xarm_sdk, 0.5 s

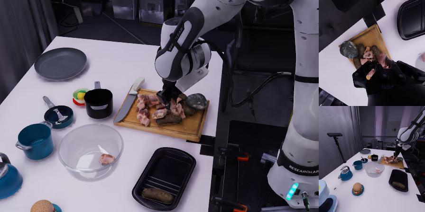R 413 -256 118, 2 -1 -100, 52 85 0, 32. Camera 260 712 970, 15 -74 -66, -98 -20 0
arm.set_servo_cartesian([412.9, -256.4, 118.4, 179.8, 1.2, 148.3])
arm.set_gripper_position(304)

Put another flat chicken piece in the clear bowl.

arm.set_servo_cartesian([456.0, -192.7, 161.7, 180.0, -0.1, 156.7])
arm.set_gripper_position(0)
